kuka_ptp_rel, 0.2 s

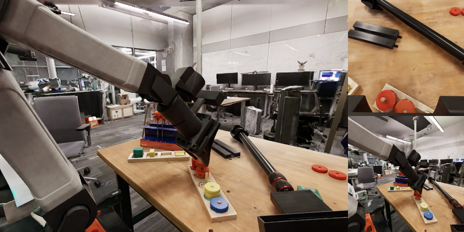R joints -5 71 45 -20 -1 1, 319 -26 61, 70 -5 -71, -9 -100 -1, 32. Camera -11 -314 276, 63 75 -21, 76 -64 -3

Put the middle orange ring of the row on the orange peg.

PTP_REL {A1 -0.60, A2 0.38, A3 -0.38, A4 0.75, A5 -1.85, A6 -2.62}
GRIP(0.0)
